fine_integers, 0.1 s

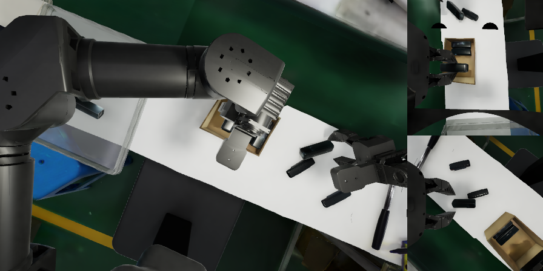R 441 -311 75, 0 0 -100, 76 65 0, 56. L 410 3 113, 0 0 -100, 9 100 0, 32. Camera 358 64 718, -5 -1 -100, 39 -92 -1
44081,-31083,7520,-13067,-28543,38,5575,40979,342,11272,1348,31348,-34,3154

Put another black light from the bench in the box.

43905,-30874,7237,-13084,-28536,31,5700,40920,450,11063,1474,31366,46,0
